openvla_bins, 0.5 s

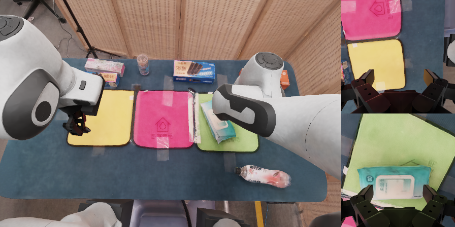R 246 -11 771, -1 38 93, 33 88 -36, 85. L -239 7 556, 0 38 93, -10 92 -38, 85. Camera 833, 1 -37 -93

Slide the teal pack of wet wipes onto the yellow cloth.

128 128 127 127 128 128 255 128 128 128 128 128 128 255
